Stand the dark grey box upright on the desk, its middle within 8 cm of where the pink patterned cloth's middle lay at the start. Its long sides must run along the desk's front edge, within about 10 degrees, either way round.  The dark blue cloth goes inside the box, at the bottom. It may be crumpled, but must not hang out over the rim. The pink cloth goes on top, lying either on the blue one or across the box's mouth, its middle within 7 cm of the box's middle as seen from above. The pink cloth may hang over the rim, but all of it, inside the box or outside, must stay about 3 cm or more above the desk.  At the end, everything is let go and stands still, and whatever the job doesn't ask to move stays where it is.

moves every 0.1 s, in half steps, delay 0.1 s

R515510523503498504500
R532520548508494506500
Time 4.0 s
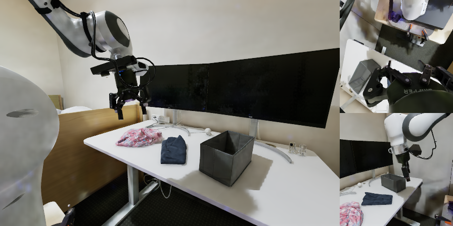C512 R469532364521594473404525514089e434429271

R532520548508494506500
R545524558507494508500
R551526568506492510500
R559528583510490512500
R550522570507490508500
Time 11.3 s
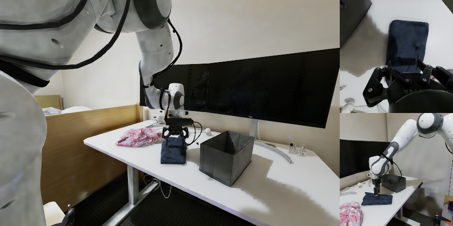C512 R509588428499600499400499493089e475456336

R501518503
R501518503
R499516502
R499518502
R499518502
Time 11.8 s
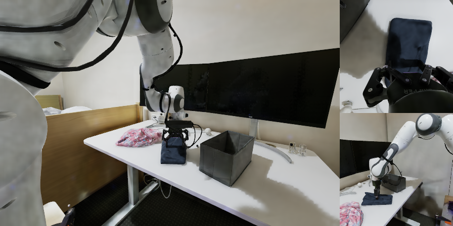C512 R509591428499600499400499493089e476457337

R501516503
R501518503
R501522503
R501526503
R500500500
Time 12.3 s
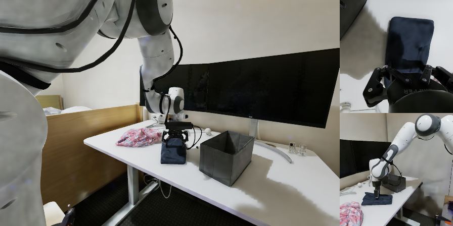C512 R509592428500600499400500493089e476458338

hold
hold
hold
hold
R499512497
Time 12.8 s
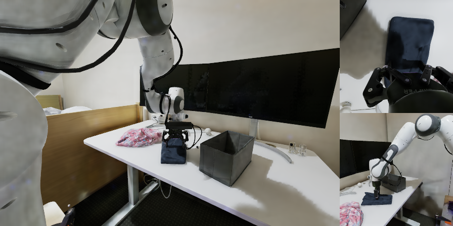C512 R509592428500600500400500493089e476458338

R499526497
R499538497
R499548497
R499558497
R497566496
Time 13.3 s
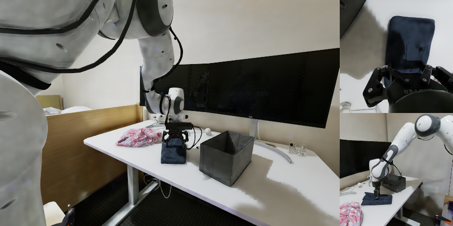C512 R509593429500600500400500493089e476459338

R497572496
R496576494
R496576494497500501460
R496576494497500501460
R496574491497500501460e513542527
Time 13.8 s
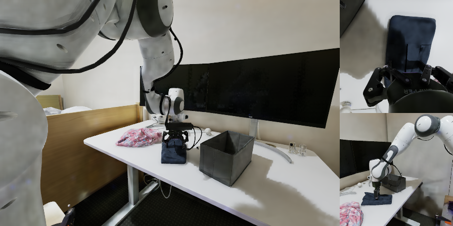C512 R509593429500600501400500492082e476459338

R494580486496500503460
R491586478494502504460e517546529
R490590475494502504460
R490588475494502504460
R488592471493502505460e518550531
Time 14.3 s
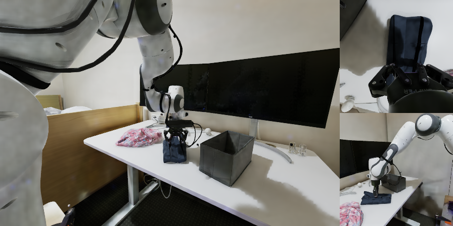C512 R510589432501600503400502492054e475458338

R487596469491502504460
R486600466491502504460e520552532
R485602463490502506460e521552533
R485604463490502506460e521554533
R482606460488502505461e522556536
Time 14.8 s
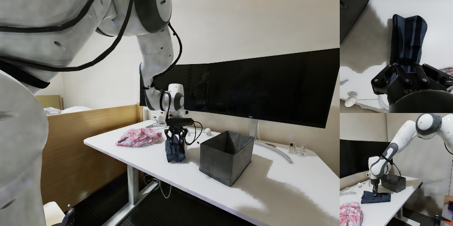C512 R511587433502600504400503492037e475457337

R482606460488502505467e522556536
R481606457488502505470e522556536
R479608453487502507479e524558537
R479604453487502507488e522556536
R478602451487502507491e522558536
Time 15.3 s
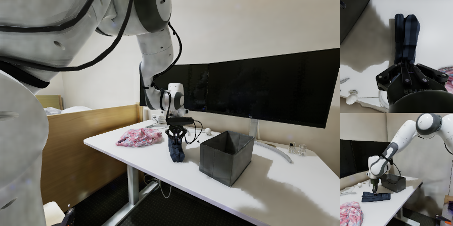C512 R511586434503600505400503492009e475457337

R480600452487502507492e522558536
R478600451487502507492e522556536
R478600451487502507492e522556536
R478600451487504507492e522556536
R478600451487504507492e522556536
R478600451487504507492e522556536
R478600451487504507492e522556536
R478598451487502507492e522556536
R478596451487502507492e522556536
R478594451487502509492e522556536
R500500500500500500492
hold
R500500500
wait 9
R499472497
R499444497
R499408497
R497374496
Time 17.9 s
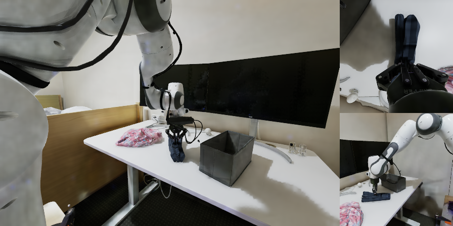C512 R511585434504600505400504491009e475456336

R496350494
R493342492
R492352489
R488366489
R485406490
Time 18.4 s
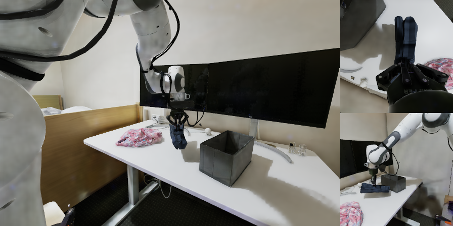C512 R513563435506600505401506492009e471449330

R484442492499500506492
R484468492501500507492
R485482495501500507492
R485484495501500507492
R485484495501500507492
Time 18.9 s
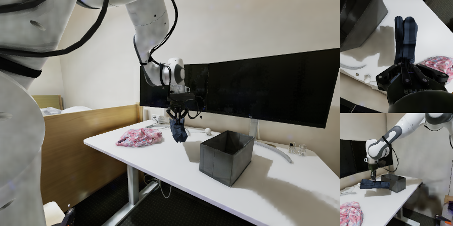C512 R513555434506600505401507492009e470446327

R488484494499498506492
R492484494
R496486496
R498490499
hold
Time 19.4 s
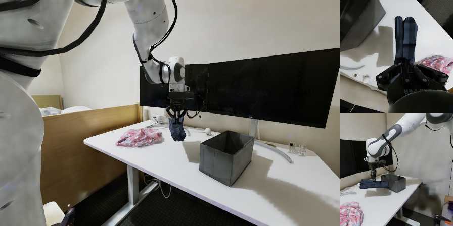C512 R511553434503600505400503492009e469445326

hold
R500504500
R502504501
R502504501
R502504501
R502504501
R502504501
R502504501
R502504501
R502504501
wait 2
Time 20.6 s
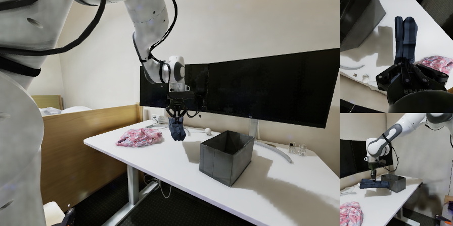C512 R511553434503600505400503492009e469445326

hold
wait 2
R519478494500510500492
R538456483499520502492
R564428467496534504492
R584406453493546505492
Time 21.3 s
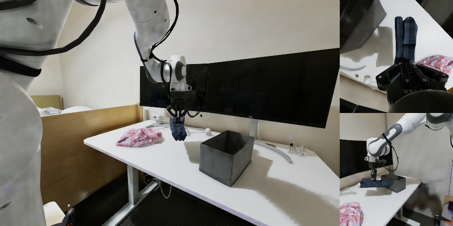C512 R514552433502600504400503495009e470445325

R589412448493548505492
R585426451496546504492
R577446454496544503492
R574466456496542503492
R574478456497540501492
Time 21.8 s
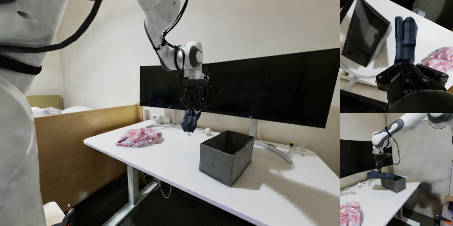C512 R531539423501600501402500521009e473443321

R576482456499538502492
R554488469499530502492
R556490470499530502492
R560490470499532502492
R573492465499534502492
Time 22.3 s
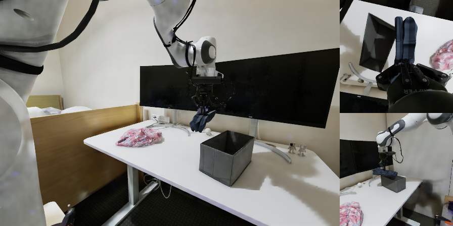C512 R546536415500600501408500540009e476443320

R560494474497528501492
R564496472497528501492
R567496473497532501492
R576494469499536502492
R561494477499528502492
